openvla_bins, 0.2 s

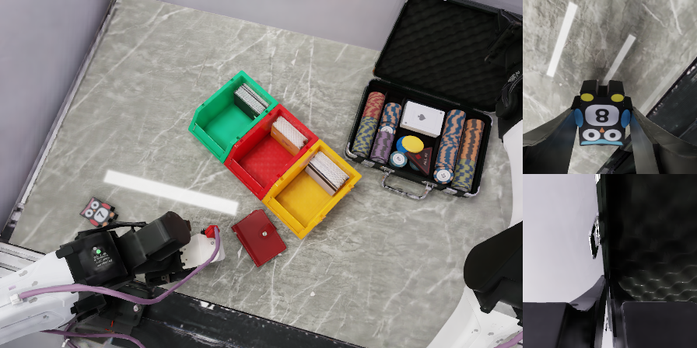R 462 -293 639, 34 -80 49, -9 50 86, 5. L -182 169 699, 32 19 93, 21 94 -27, 53. Camera 766, 0 -27 -96

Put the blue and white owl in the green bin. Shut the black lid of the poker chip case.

128 128 128 128 128 128 0 128 127 124 128 128 128 39
